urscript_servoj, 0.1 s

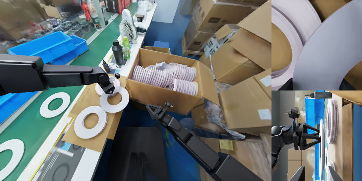R joints 18 28 33 -104 -102 16 11, 368 -53 86, 66 75 -1, 0 -1 -100, 25. L joints 70 -46 -106 102 74 12 -64, 490 210 74, 0 0 -100, -77 -64 0, 50. Torso joints 40. Base. Camera 218 25 543, 50 0 -87, 0 -100 0
servoj([0.3101, 0.4848, 0.5844, -1.8171, -1.7760, 0.2733, 0.1946]) # right
rq_move(191) # right
servoj([1.2225, -0.7968, -1.8439, 1.7814, 1.2878, 0.2119, -1.1176]) # left
rq_move(128) # left
set_torso([0.040])
set_base([0.000, 0.000, 0.0000])

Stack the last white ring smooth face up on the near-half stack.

servoj([0.3340, 0.5063, 0.5750, -1.8304, -1.7832, 0.2915, 0.1947]) # right
rq_move(189) # right
servoj([1.2045, -0.9339, -1.8599, 1.8720, 1.2182, 0.1788, -1.0944]) # left
rq_move(234) # left
set_base([0.000, 0.000, 0.0002])
